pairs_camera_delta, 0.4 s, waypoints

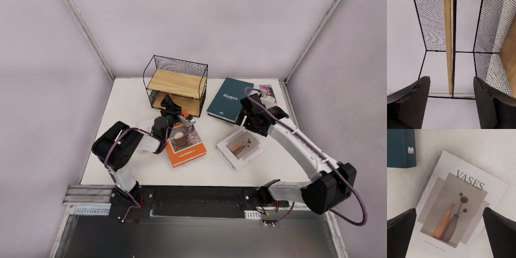R 265 -13 790, 29 -10 95, 89 39 -23, 88. L -121 -140 867, 26 -84 47, 1 49 87, 60. Camera 845, -1 -50 -87

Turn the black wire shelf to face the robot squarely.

R: position x=+0 y=+0 z=+0 | L: position x=+16 y=-46 z=+31 rotation rx=-1.7 ry=-0.6 rz=+0.7 grip=-14
